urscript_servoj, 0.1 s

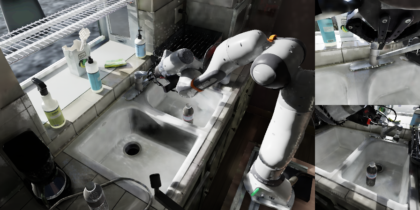R joints -10 6 -5 -126 -37 177 39, 686 -130 153, 67 -20 -71, -30 -95 -1, 0. Camera 109 718 907, 39 -62 -68, -85 -53 -2
servoj([-0.1727, 0.1046, -0.0792, -2.1985, -0.6439, 3.0873, 0.6761])
rq_move(255)

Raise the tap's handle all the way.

servoj([-0.2096, 0.1150, -0.0149, -2.1196, -0.4815, 3.0158, 0.5111])
rq_move(253)
